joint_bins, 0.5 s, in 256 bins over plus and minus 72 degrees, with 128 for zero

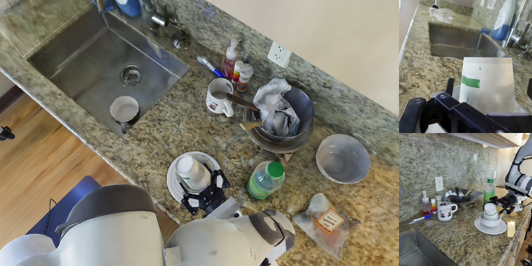R joints -28 30 -11 -133 68 86 0, 416 -27 115, 26 96 -13, 95 -22 23, 88. Camera 281 -167 933, 28 23 -93, 64 -77 0

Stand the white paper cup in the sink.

131 127 130 126 132 131 128 215
